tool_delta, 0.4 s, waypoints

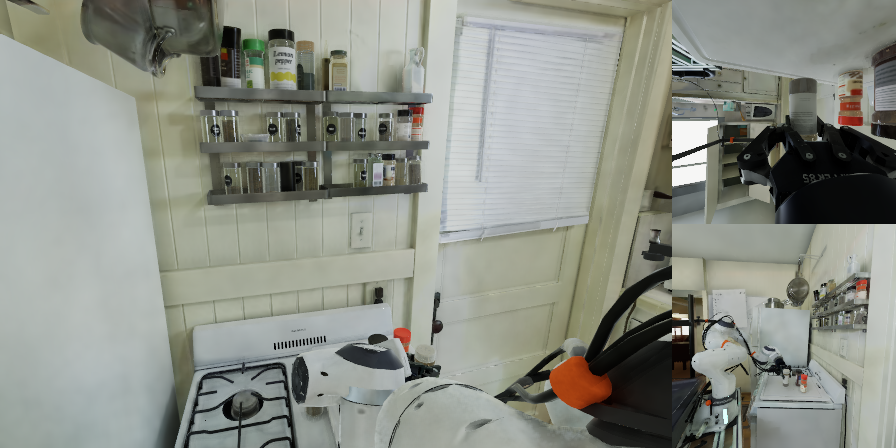R 200 469 630, 75 36 55, -59 0 81, 43. Camera 638, 0 23 97, 100 0 0

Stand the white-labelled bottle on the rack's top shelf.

R370524454491500497460
